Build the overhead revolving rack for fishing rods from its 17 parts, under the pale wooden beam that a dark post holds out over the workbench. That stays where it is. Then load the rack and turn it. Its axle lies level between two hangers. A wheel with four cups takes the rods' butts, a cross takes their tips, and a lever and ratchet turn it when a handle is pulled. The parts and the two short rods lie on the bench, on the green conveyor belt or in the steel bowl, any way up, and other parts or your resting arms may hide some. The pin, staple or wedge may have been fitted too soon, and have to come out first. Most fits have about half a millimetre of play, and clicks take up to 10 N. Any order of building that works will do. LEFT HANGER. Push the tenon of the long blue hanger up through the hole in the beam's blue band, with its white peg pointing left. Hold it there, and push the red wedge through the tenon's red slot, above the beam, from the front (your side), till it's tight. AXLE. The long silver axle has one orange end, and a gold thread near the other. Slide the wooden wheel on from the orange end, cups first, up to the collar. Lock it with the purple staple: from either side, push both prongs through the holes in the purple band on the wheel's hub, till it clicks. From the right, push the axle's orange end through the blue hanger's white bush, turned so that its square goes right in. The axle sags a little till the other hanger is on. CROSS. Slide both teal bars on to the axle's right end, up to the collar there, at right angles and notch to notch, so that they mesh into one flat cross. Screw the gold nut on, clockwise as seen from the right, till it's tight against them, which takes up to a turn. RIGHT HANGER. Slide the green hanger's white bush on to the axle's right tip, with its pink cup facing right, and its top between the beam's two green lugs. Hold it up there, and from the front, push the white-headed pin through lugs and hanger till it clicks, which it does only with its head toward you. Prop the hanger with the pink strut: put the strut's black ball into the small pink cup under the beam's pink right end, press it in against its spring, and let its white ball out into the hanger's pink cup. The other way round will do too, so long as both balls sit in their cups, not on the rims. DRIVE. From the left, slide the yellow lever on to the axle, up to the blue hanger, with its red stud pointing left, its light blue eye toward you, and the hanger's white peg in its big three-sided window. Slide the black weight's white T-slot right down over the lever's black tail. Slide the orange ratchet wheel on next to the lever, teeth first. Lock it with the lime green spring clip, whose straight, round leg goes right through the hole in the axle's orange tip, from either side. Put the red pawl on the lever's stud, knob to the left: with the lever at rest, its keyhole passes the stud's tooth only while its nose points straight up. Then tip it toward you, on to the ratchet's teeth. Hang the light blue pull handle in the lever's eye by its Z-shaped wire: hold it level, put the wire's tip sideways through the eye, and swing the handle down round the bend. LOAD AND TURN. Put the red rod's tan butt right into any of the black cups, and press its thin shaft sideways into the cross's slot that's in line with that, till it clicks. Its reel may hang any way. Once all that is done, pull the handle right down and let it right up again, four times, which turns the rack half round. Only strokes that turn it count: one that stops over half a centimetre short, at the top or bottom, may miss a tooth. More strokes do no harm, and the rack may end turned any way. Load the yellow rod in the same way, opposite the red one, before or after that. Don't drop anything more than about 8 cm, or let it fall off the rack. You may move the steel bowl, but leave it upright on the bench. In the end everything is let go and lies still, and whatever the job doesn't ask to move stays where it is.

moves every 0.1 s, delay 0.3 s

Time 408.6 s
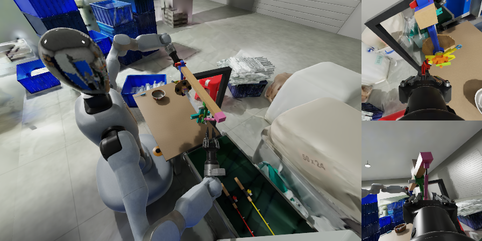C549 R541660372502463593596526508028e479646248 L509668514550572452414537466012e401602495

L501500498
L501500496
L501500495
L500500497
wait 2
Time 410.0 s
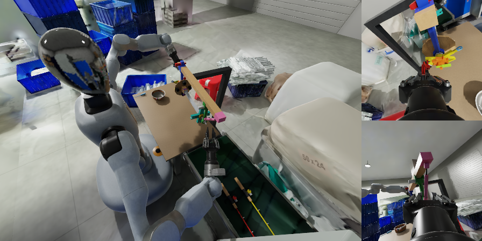C549 R541660372502463593596526508028e479646248 L510667513550572452414537465012e400601494

L501500497
L501500497
L501500497
L501500497
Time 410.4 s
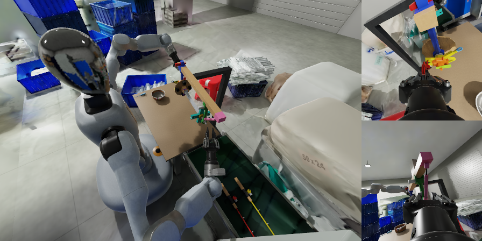C549 R541660372502463593596526508028e479646248 L510667512550572452414537465012e399601494

L501500497
L501500497
L501500497
L501500497
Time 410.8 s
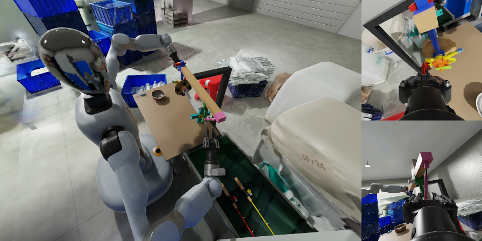C549 R541660372502463593596526508028e479646248 L510667511550572452414537465012e399600494

L501500497
L502500497
L502500496
L502500496
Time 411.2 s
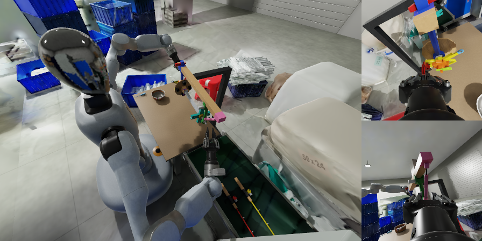C549 R541660372502463593596526508028e479646248 L511667510550572452414537465012e399600494

L502500496
L501500497
L501500497
L501500497
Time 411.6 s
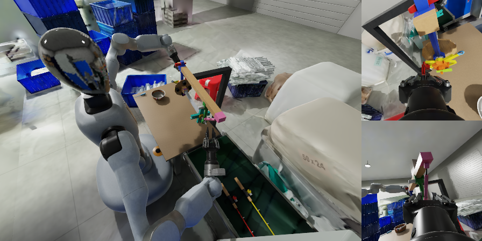C549 R541660372502463593596526508028e479646248 L511668508550572452414537465012e399600494

L501500497
L501500497
L501500497
L502500496
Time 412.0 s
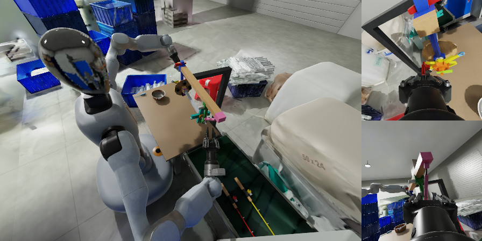C549 R541660372502463593596526508028e479646248 L512668507550572452414537465012e399599494

L502500497
L501500497
L501500497
L501500497
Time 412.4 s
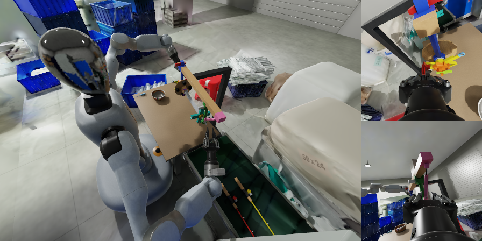C549 R541660372502463593596526508028e479646248 L512668507550572452414537465012e397599494

L501500497
L501500498
L500500500
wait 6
L500499500503500493490
L499498499506500486490
L497498498506499483490
L497498497506499483490
L497498497505500483490
L497498498505500483490e463524503
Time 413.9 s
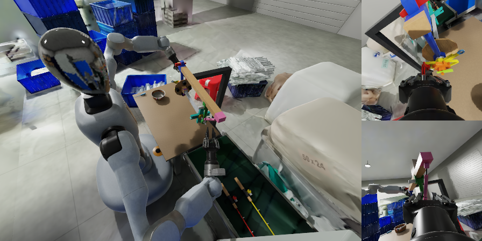C549 R541660372502463593596526508028e479646248 L512667507559568456419550468012e390600495

L497498498506499483490e464527502
L497498497505499482490
L497499497505500482490
L497499498506500483490
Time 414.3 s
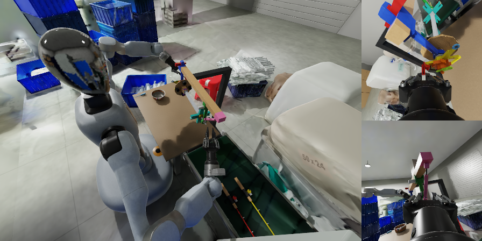C549 R541660372502463593596526508028e479646248 L511666507575555462435571474012e375607496

L497499498506500483490
L497499498505500483490
L497500499505499483490
L497500499506499483490
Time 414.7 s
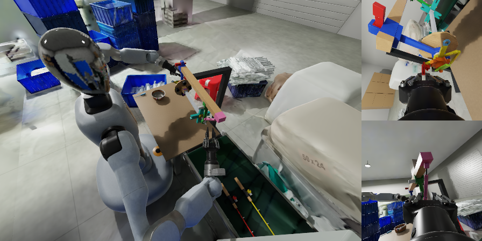C549 R541660372502463593596526508028e479646248 L510666506587537467455588482012e364615496

L497501499505499483490
L497501499505500483490
L498501499503500491490
hold
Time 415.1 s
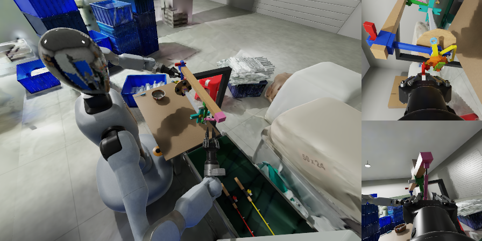C549 R541660372502463593596526508028e479646248 L509665506594517470479597490012e360621495

hold
hold
hold
L500500500500500500514
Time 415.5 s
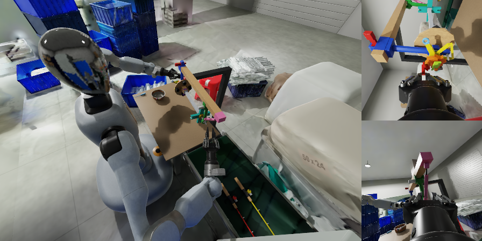C549 R541660372502463593596526508028e479646248 L508665506595507470490599493012e361623496

L500500500500500500509
L500500500500500500507
hold
hold
hold
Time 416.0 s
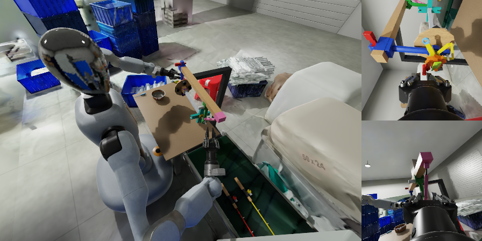C549 R541660372502463593596526508028e479646248 L508665505595507470490599493020e361623496

L496499502
L492499503
L489499504
L489499504
L492500503
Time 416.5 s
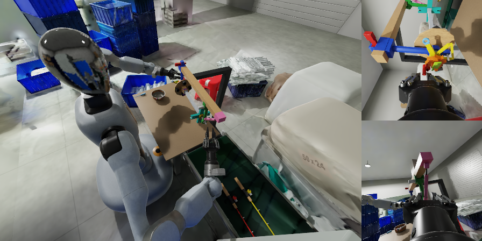C549 R541660372502463593596526508028e479646248 L508665505595508470490599494020e360623495

L493500502500500500516
L493500502500500500516
L492499503500500500511
L493499503
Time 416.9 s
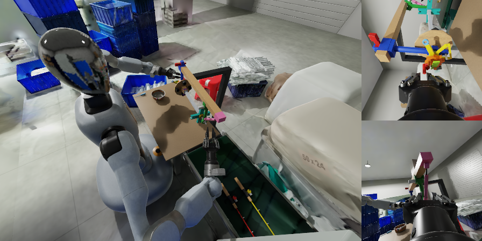C549 R541660372502463593596526508028e479646248 L504665507595508470490599494022e357624494

L494499503
L494499503
L494499503
L494499503
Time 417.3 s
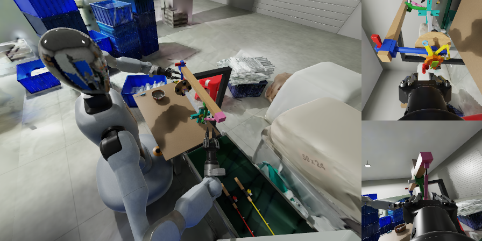C549 R541660372502463593596526508028e479646248 L502665507595508470490599494035e355625494

L495499502
L495499502
L494499502
L494499502
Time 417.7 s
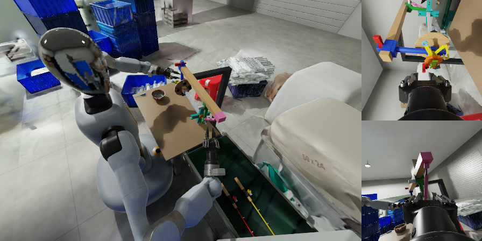C549 R541660372502463593596526508028e479646248 L500665508595508470490599494035e353625493

L494499502
L495499502
L496499502
L497499502
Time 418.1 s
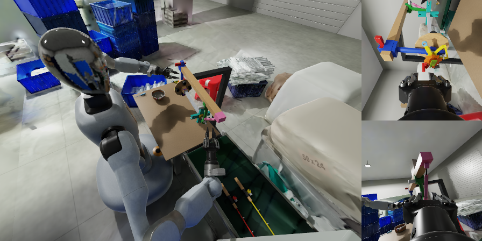C549 R541660372502463593596526508028e479646248 L498665509595508470490599494035e352626492

L498499501
hold
hold
hold
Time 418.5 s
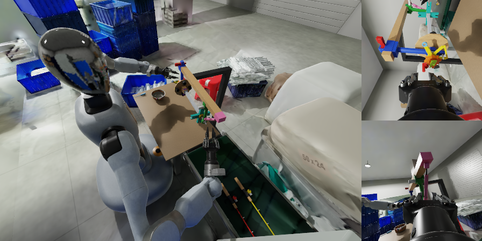C549 R541660372502463593596526508028e479646248 L497665509595508470490599494035e351626492

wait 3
L501502501e501499500
L504506501503499501500e504497502
L508513502507499502500e509493504
L512516501511500503500e515488506
L513520504514500504500e519483506
L511520508518500504500e520479506
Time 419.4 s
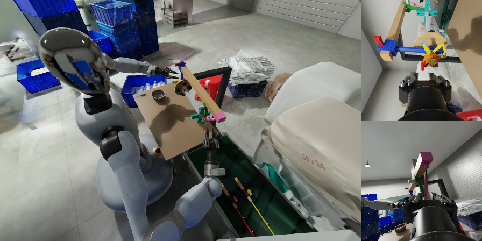C549 R541660372502463593596526508028e479646248 L497666510595509471489599497035e352626492

L507520512521501504500e520474504
L502516516524502504500e520470502
L497511521526502504500e518466499
L491504525527503503500e516463496
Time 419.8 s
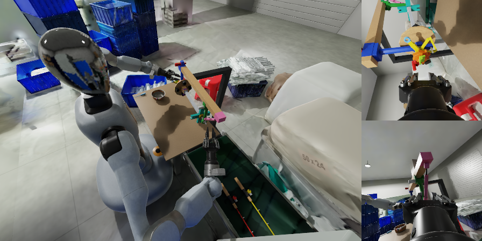C549 R541660372502463593596526508028e479646248 L502674511595520474485597520035e359619494

L485499527528504503500e514462493
L479495530528504504500e510462490
L474490530527505504500e507463487
L471487529524505503500e504466486
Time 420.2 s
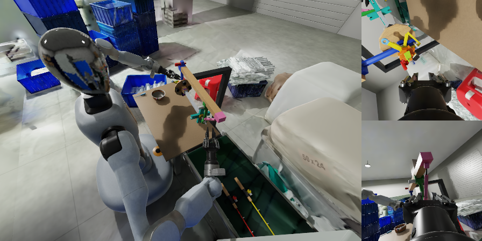C549 R541660372502463593596526508028e479646248 L501677519592533480483582555035e366605494

L470487526521505503500e502471486
L472488522517504504500e500476487
L478489517512502503500e499482489
L487492511508501501500e500489493
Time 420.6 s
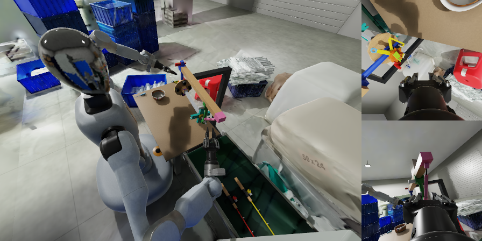C549 R541660372502463593596526508028e479646248 L491673529590542487486555582035e368592489

L494497505503501501500e501495497
L498499501
hold
hold
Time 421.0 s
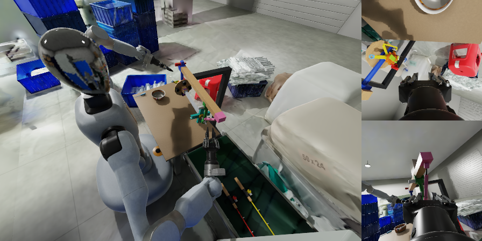C549 R541660372502463593596526508028e479646248 L483670535588547491487542590035e368585485

hold
L494512499501499504500e503496498
L475542494503498513500e509488494
L445575486505497525500e516478489
L412592482506496534500e523470483
